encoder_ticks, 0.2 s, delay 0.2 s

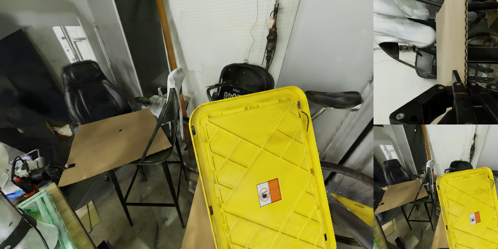R joints 78 68 16 -103 -68 74 85, 203 349 -50, 86 -51 -2, -4 -2 -100, 2. Camera 200 -497 544, 61 54 -58, 62 -78 -8
2935,2816,2226,880,1279,2889,3014,2

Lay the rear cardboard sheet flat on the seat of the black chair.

2936,2818,2226,882,1279,2889,3014,37
